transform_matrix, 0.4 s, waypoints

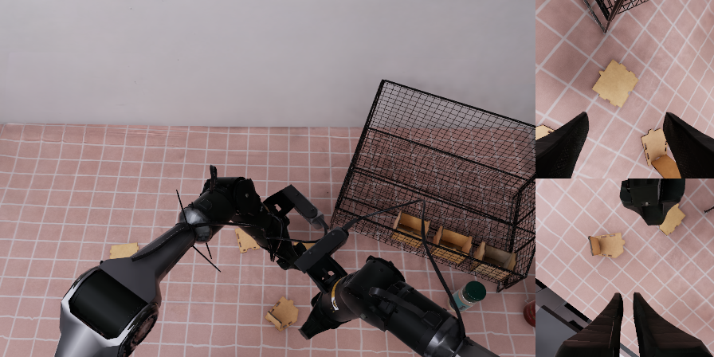R 199 -91 158, 12 12 -99, 66 -75 -2, 12. L 326 -37 72, -10 -44 -89, -79 -51 34, 75. Camera 18 8 939, 47 0 -88, 0 -100 1
right matrix: 0.745 0.656 0.119 0.199 0.645 -0.754 0.125 -0.091 0.171 -0.017 -0.985 0.158; gripper: 0.012
left matrix: 0.608 -0.788 -0.097 0.326 -0.735 -0.513 -0.443 -0.037 0.299 0.341 -0.891 0.072; gripper: 0.075

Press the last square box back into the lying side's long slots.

right matrix: 0.751 0.652 0.106 0.196 0.640 -0.758 0.126 -0.094 0.163 -0.027 -0.986 0.156; gripper: 0.011
left matrix: -0.010 -1.000 -0.001 0.341 -0.937 0.010 -0.349 -0.079 0.349 -0.003 -0.937 0.035; gripper: 0.076
